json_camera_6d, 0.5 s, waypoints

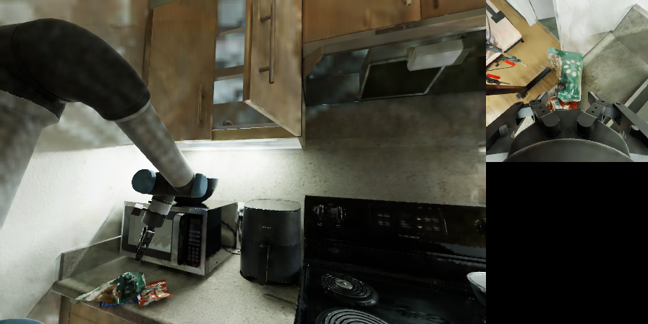R -366 324 683, -34 92 -21, -42 5 91, 85. Camera 420, 4 -100 7
{"arm": {"position": [-0.366, 0.324, 0.683], "rotation": [-0.841, -0.394, -0.370, -0.422, 0.050, 0.905], "gripper": 0.085}}

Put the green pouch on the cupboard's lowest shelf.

{"arm": {"position": [-0.372, 0.343, 0.679], "rotation": [-0.841, -0.394, -0.372, -0.424, 0.051, 0.904], "gripper": 0.085}}
